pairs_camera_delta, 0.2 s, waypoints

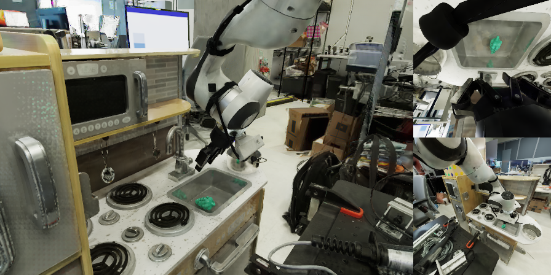R -9 88 860, -43 70 57, -56 29 -78, 56. Camera 533, 4 -93 -36

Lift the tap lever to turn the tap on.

position x=-9 y=-37 z=+39 rotation rx=+4.2 ry=-7.3 rz=+5.7 grip=-1
